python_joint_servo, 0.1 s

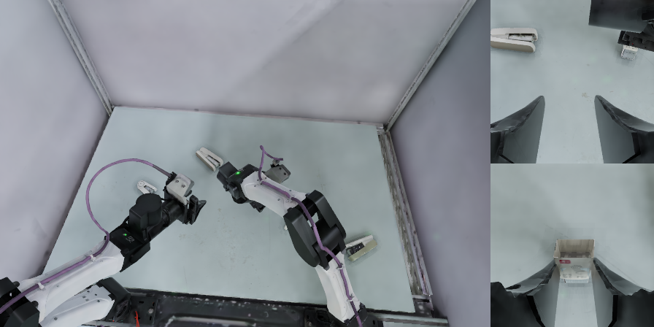R joints 44 127 95 -61 43 94, 362 -81 44, 46 -51 -72, -75 -66 -2, 31. L joints -31 61 23 20 1 1, 292 125 156, 81 -51 -29, -54 -84 1, 50. Camera -84 -28 938, 54 2 -84, 7 -100 2
right.servo_j([0.771, 2.215, 1.666, -1.059, 0.753, 1.644])
right.gripper.move(0.031)
left.servo_j([-0.542, 1.059, 0.408, 0.342, 0.021, 0.014])
left.gripper.move(0.050)

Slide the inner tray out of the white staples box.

right.servo_j([0.713, 2.172, 1.625, -1.009, 0.623, 1.521])
right.gripper.move(0.029)
left.servo_j([-0.626, 1.220, 0.385, 0.632, 0.023, 0.013])
